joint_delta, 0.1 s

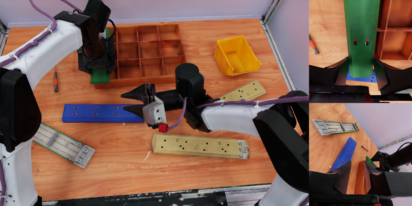R joints 34 109 51 44 -63 -64, 300 66 138, -13 99 -11, 61 17 78, 35. L joints -19 125 108 -53 -11 -22, 456 169 82, 37 6 -93, 9 -100 -3, 63. Camera 7 -1 697, 46 -2 -89, -1 -100 2

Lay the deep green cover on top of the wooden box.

R482538573368401354501 L506513508546506503459
